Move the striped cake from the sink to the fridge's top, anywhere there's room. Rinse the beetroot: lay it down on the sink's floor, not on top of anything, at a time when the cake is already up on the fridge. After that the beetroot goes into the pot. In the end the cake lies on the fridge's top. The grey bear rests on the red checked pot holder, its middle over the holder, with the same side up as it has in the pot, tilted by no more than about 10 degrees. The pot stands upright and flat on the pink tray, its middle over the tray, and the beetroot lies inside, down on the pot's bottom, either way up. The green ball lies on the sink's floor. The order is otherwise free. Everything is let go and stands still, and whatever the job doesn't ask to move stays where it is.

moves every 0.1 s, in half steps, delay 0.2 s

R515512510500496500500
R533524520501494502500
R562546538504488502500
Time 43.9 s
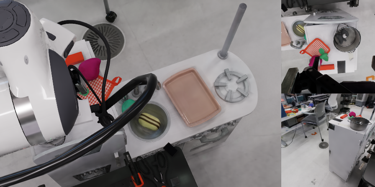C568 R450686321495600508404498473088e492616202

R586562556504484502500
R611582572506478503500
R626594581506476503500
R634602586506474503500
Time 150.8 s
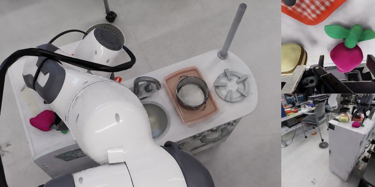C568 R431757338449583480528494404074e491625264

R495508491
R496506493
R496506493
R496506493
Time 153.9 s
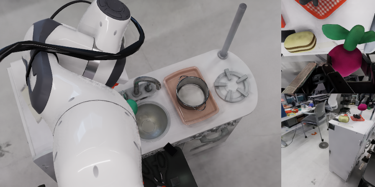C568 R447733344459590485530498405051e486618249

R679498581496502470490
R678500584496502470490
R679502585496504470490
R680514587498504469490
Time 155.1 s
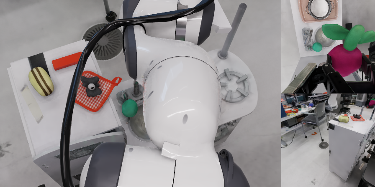C568 R523742374505600492530491405051e503631270

R561706557503504477490
R555706554503504477490
R553708550503504477490
R548710546505504481490
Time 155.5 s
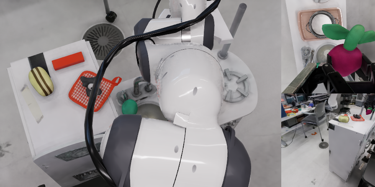C568 R533769380514599493529489405051e507644283

R543712542504504484490
R535708535504504486490
R529700530504504491490
R521674525503504494490
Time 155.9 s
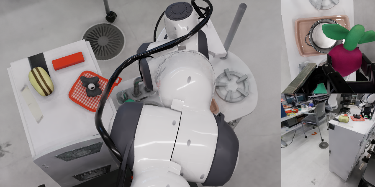C568 R537793383521598494529488405051e508659293

R517652520503504494490
R516614519503504494490
R515586517503504494490
R513558514504506495490
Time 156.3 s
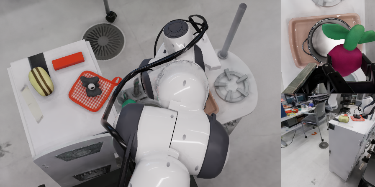C568 R539818385523597494529487405051e508679299

R512540509502506496490
R512530505502506496490
R511528498502504496490
R509530495501504497490
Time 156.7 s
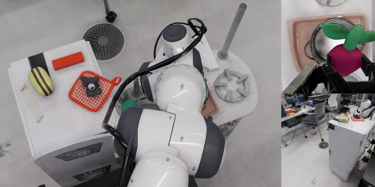C568 R539824387524597495528488405051e508686300

R508530493500504496490
R508528493
R507522496
R504512500
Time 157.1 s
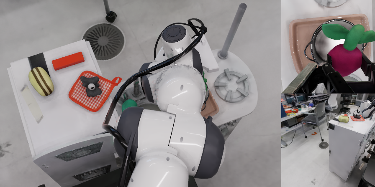C568 R540825387525597495527488405051e508687301

R502502503
R502496503
R501494502
R500496500
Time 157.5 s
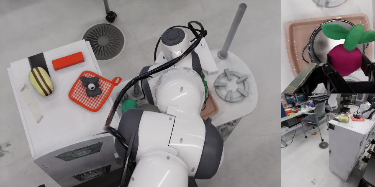C568 R540828387526596494526487404051e508690301

R499496498
R498498497
R498498497
R498498497
R498498497
R498498497
R496498498
R496498498
R496498498
R498498497
R498498497
R500498496
R499516498503500505490
R501534502507500508490
R502544503508500509490
R503554505508498509490
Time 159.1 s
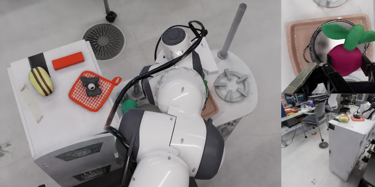C568 R540828387525597495526488404051e509690301

R502556508507498508490
R502552511505498504490
R502548515
R501546518
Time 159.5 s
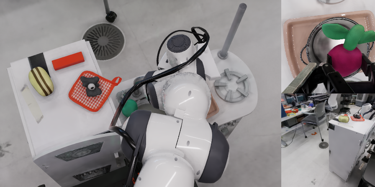C568 R541833386521598498526492404051e511693300

R501544518
R500542516
R500540516
R499540514
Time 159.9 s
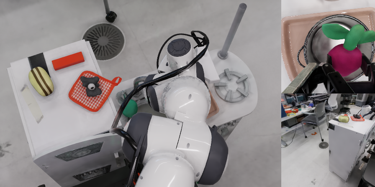C568 R540838386521598498527492404051e511697300

R501538513
R500536512
R500530512
R501524513
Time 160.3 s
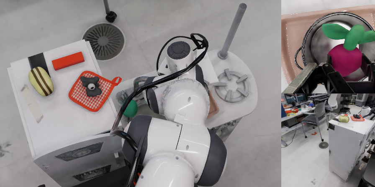C568 R540841385520598498526492404051e511700300

R501520513
R501518513
R501516513502498499514
R500516512502498499513
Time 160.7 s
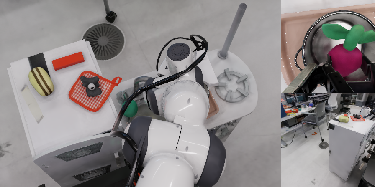C568 R540843385520598498526493404051e511702300

R500514512502500499513
R499510510502500499507
R500504507
R502500503
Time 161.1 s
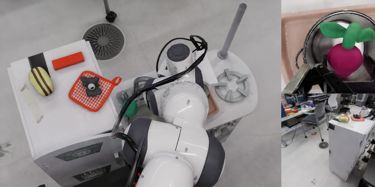C568 R540844386520598499527493404064e511704299

R503496501
R504496500
R503496498
R501498497
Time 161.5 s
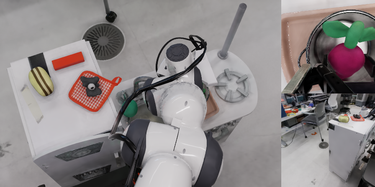C568 R540845387521598500527494404064e510705299

R500498496
R498498497
R498498497
R498498497
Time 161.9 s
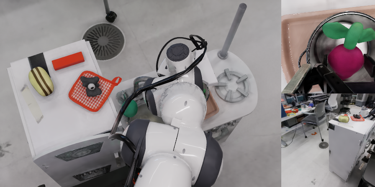C568 R540845387521598500527494404064e510705299

R500498496
R500498496
R500498496
R500498496
R500498496
R498498497
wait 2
R500496500
R500496500
R504474502
R507452505
R513414506500500500504
R518382508
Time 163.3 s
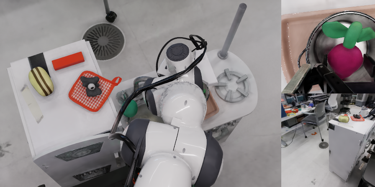C568 R540844387521598500527494404064e510703300

R505384497494518506506
R486398485491534512500
R465434472488556519500
R450468469487570521500
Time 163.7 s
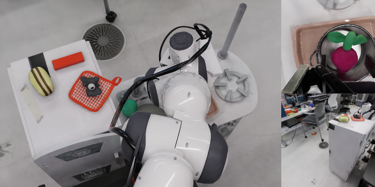C568 R543830390521598500524494403069e511693300

R441494470486578524500
R438510474486582524500
R440514480486584524500
R444514487488584523500
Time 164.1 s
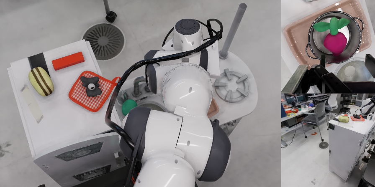C568 R535823386509599488493489401070e511687300

R444516491488584523505
R445520493488586523505
R445522493486586524505
R445522493486586524500
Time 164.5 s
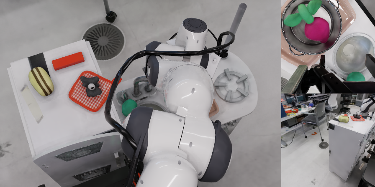C568 R526823381492598482456480413073e512687299

R445520493486586524500
R443520489486586524500
R441518490486586524500
R441516490487586521500
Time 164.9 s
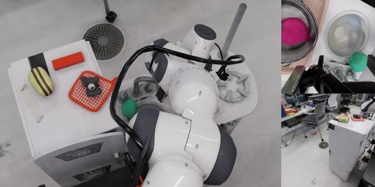C568 R517825379473595483427468439076e514688299

R441512490487584521500
R442508488487584521500
R442502488487584521505
R444498487487584521505
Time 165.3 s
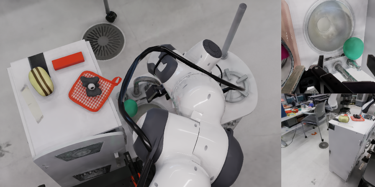C568 R507829377456590491414456476076e517687297

R454494488488572519505
R463490489490560515500
R479488496493538508500
R490484503496522505500
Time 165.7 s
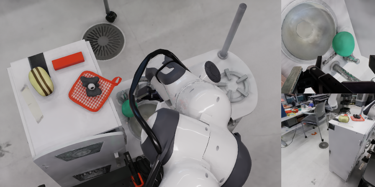C568 R499831374447584505416446513081e521685296

R499484510499512503500
R502484515501508502500
R503488517501508502500
R505490516501506502500
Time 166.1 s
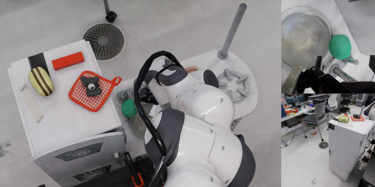C568 R497830372445583508420445523081e522684295

R503492512
R503496510
R503500505
R502502503
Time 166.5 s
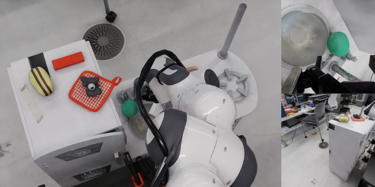C568 R497829373445583510421444525081e523683294

hold
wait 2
R501504502
R501504502
R501504502
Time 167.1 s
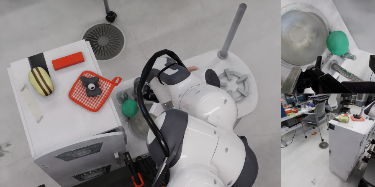C568 R497829374445583510421444525081e523683294

hold
hold
hold
hold
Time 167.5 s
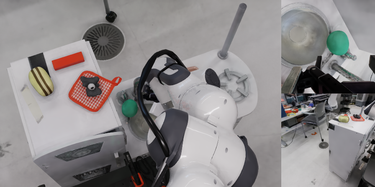C568 R497829374445583510421444525081e523683294

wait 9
R487516505
R477536509
R460566514
R447590520501500502500
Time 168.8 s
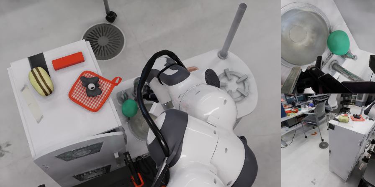C568 R497830374445583510421444524081e523685294

R445596521
R449594520
R461576520
R472558519
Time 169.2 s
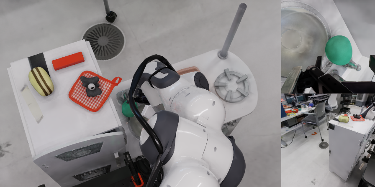C568 R489840375444582509421444524081e519694297

R482542517
R488532516
R494520513
R499512510
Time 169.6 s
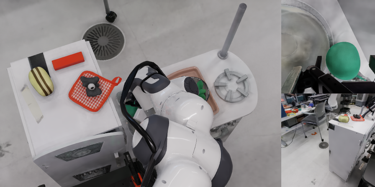C568 R483849376444582509421443524081e516703298

R501506509
R502502508
R501500506502502499460
R500500504502502499460
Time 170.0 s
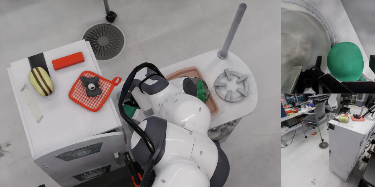C568 R483851377444582510421443524081e515705298

R500502500500502500460
R499502498500502500460
R501500497500500500460
R501500497500500500460
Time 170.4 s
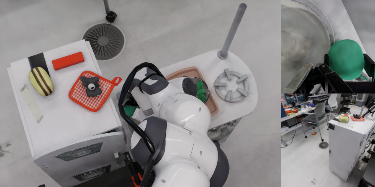C568 R483851378444582511421443524055e515705298

R501500497500500500460
R501500497500500500460
hold
hold
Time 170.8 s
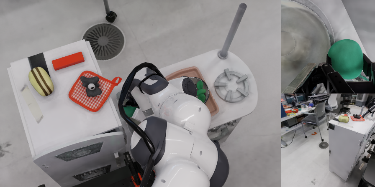C568 R483851378444582511421444524052e515705298

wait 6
R513482495
R527464491
R562450480496500493490
R592436467493498488490
R624450446486496476490
R642464429480494465490
R596510435479494464490
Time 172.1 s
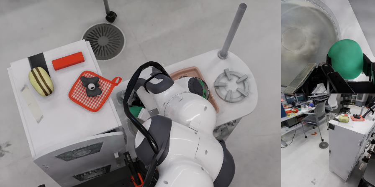C568 R492848376448585511419447526052e517701297

R542548450479494464490
R496564473483494471490
R473570490486494476490
R473564504493496483490
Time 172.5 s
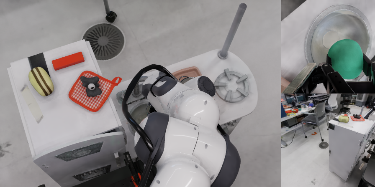C568 R507850367461592502412462528052e516696298

R484558512497498490490
R496548514
R504540514
R506528515
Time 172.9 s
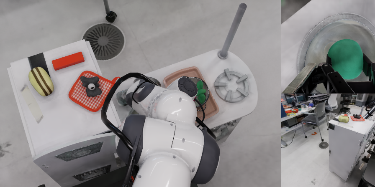C568 R502858365468595497409470528052e508702301

R505516516
R503508517
R502504515
R501502513499500498521
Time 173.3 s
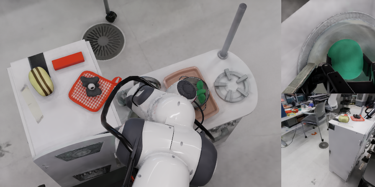C568 R502862365468595498409470528052e508706300

R500502512499500498521
R500502507499500498521
R499502503499498498514
R500502500498498501505
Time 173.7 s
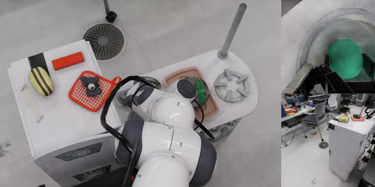C568 R502863367469595498409471528063e507707300

hold
hold
hold
hold
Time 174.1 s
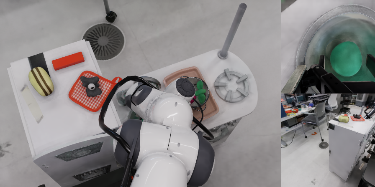C568 R502863367469595498408471528073e507707300

hold
hold
hold
hold
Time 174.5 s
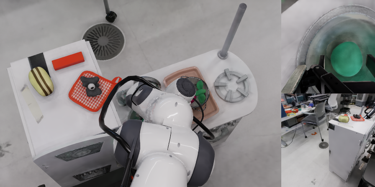C568 R502863367469595497408471528073e507707300

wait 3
R504478500
R512456500
R522418501
R530384499
R535356493
R539338487
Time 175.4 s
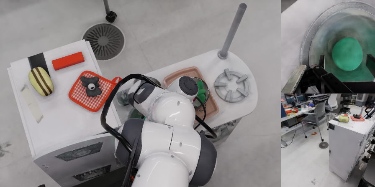C568 R505859369469595499409471529073e508704300

R534350478
R530366471
R518402467
R508432465
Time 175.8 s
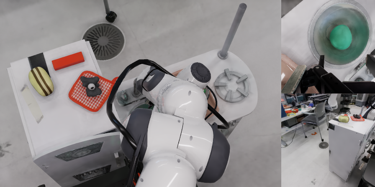C568 R511840372468595499409470529073e511689300

R500460468
R496478473
R496486477
R497486483
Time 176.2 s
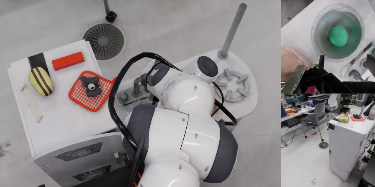C568 R513831370468595498409470530073e512680298

R499486487
R500484488
R501486490
R500488493
